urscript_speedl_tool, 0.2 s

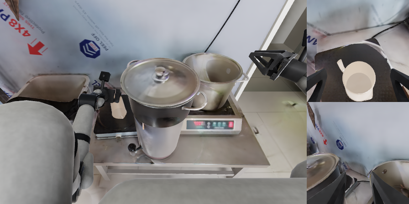R 330 241 451, -65 -3 76, 74 16 65, 35. L -217 541 603, 20 55 81, 97 0 -25, 89. Base. Camera 794, 0 71 70, 100 0 0

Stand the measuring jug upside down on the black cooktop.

speedl(in_tool([0.000, 0.000, 0.000, 0.00, 0.00, 0.00]), a=5) # right
rq_move(152) # right
speedl(in_tool([0.025, 0.009, -0.035, -0.01, 0.01, 0.01]), a=5) # left
rq_move(0) # left
set_base([0.000, 0.000, 0.00])
